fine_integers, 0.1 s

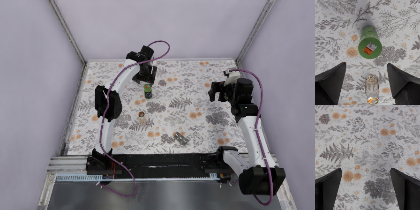R 307 -281 242, 87 19 -46, 19 -98 -4, 87. L 432 97 157, 36 -9 -93, -23 -97 0, 73. Camera -196 25 966, 51 0 -86, -1 -100 -1
30740,-28122,24171,-25609,-2154,-15570,8660,43193,9711,15655,30172,-3495,5874,7330

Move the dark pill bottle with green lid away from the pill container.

30743,-28122,24178,-25607,-2155,-15574,8660,43625,9147,15010,30390,-3167,5888,7258
